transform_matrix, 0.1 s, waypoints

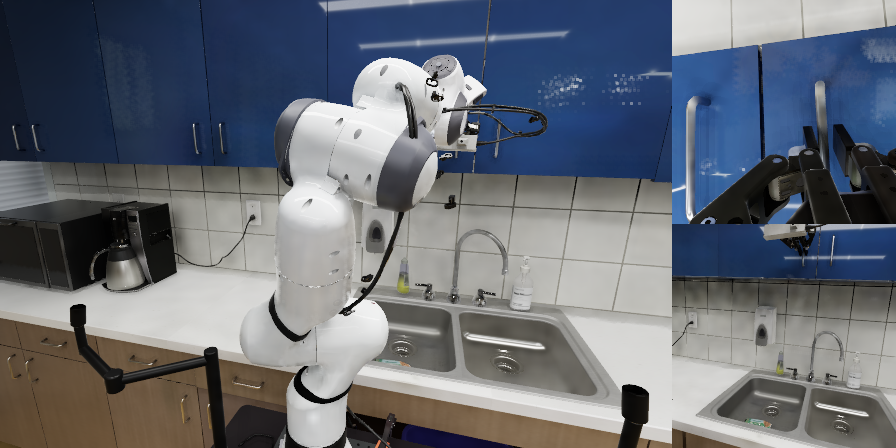R 588 -237 853, 87 -18 -45, 20 98 0, 18. Camera -513 -185 878, 93 27 -25, 27 -96 0
matrix: -0.446 0.198 0.873 0.588 0.087 0.980 -0.178 -0.237 -0.891 -0.004 -0.454 0.853; gripper: 0.018

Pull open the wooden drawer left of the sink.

matrix: -0.448 0.187 0.874 0.591 0.083 0.982 -0.168 -0.239 -0.890 -0.002 -0.455 0.856; gripper: 0.032
